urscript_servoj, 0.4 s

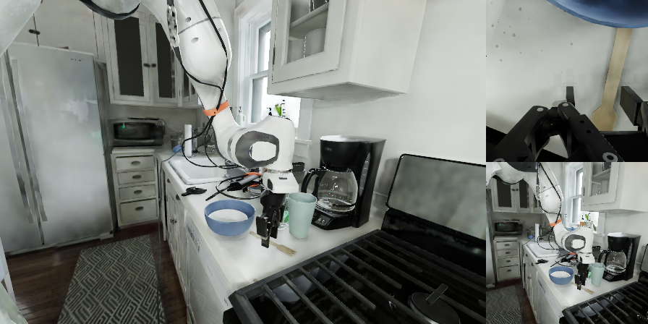R joints -7 30 -16 -123 15 151 61, 515 -225 24, -2 0 -100, 100 -8 -2, 51. Camera 16 -403 365, 85 47 -21, 49 -87 4
servoj([-0.1142, 0.5254, -0.2825, -2.1424, 0.2682, 2.6305, 1.0663])
rq_move(106)

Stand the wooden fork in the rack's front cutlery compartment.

servoj([-0.1313, 0.5683, -0.2602, -2.1084, 0.2851, 2.6508, 1.0434])
